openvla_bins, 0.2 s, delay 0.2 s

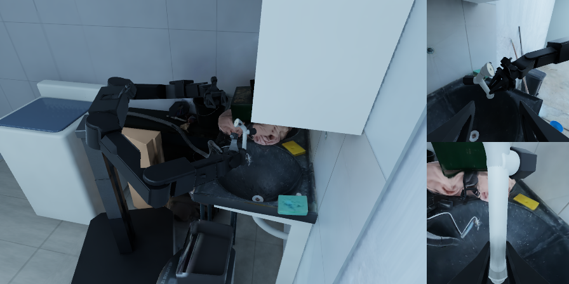R 135 44 1168, 52 -22 82, 85 12 -51, 18. L 33 -177 1231, 36 58 -73, -93 21 -30, 54. Camera 826, 0 -83 -56

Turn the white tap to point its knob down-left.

122 117 123 145 127 126 0 133 142 117 126 131 129 137
